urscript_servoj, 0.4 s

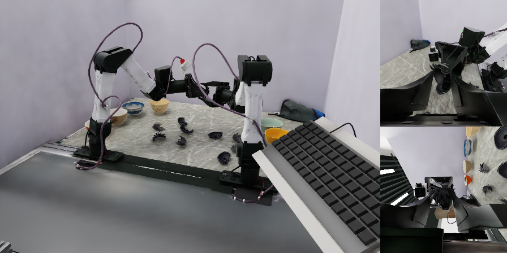R joints 18 98 39 59 -48 103, 328 -42 220, 40 91 1, -20 10 -97, 61. L joints -33 102 50 60 38 -13, 337 -46 217, 31 -94 11, -94 -30 16, 46. Camera -875 -388 592, 87 30 -40, 32 -95 0
servoj([0.3124, 1.7093, 0.6782, 1.0303, -0.8336, 1.8053]) # right
rq_move(76) # right
servoj([-0.5846, 1.7820, 0.8664, 1.0464, 0.6681, -0.2325]) # left
rq_move(118) # left

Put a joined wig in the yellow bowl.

servoj([0.3141, 1.7064, 0.6747, 1.0309, -0.8320, 1.8051]) # right
rq_move(95) # right
servoj([-0.5838, 1.7765, 0.8621, 1.0467, 0.6688, -0.2326]) # left
rq_move(62) # left
